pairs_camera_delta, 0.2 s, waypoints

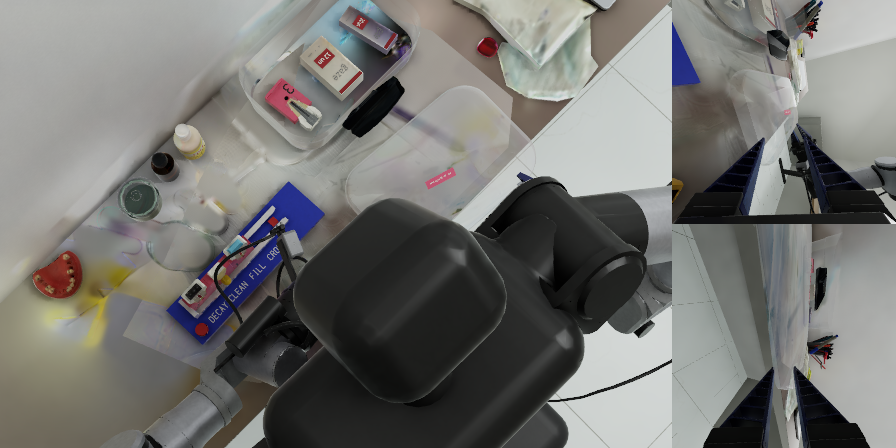R 322 -72 1448, -61 -63 49, -21 -47 -86, 29. L 63 16 1366, 57 -68 45, 35 -30 -89, 58. Camera 1439, 0 -19 -98

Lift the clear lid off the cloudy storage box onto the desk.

R: position x=+1 y=+2 z=+5 rotation rx=+1.2 ry=-1.1 rz=-0.3 grip=-29 | L: position x=+0 y=+0 z=+0 grip=+1
